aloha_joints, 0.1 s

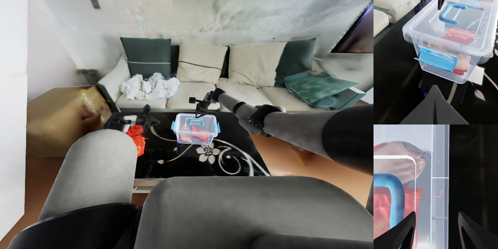R joints -47 3 -31 -49 -22 19 -72, 646 -19 151, 3 45 -89, 100 -9 -1, 47. L joints -1 39 9 -96 14 5 -79, 547 236 173, 30 -86 -42, -95 -33 -1, 0. Torso joints 363. Base. Camera 64 58 645, 70 0 -71, -1 -100 0
[-0.013, 0.682, 0.159, -1.671, 0.252, 0.085, -1.382, 0.00, -0.816, 0.049, -0.535, -0.863, -0.386, 0.339, -1.253, 0.53, 0.363, 0.000, 0.000, 0.000]

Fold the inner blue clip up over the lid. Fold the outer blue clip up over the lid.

[-0.013, 0.682, 0.159, -1.671, 0.252, 0.085, -1.382, 0.00, -0.817, 0.040, -0.531, -0.858, -0.392, 0.334, -1.253, 0.62, 0.363, 0.000, 0.000, 0.000]
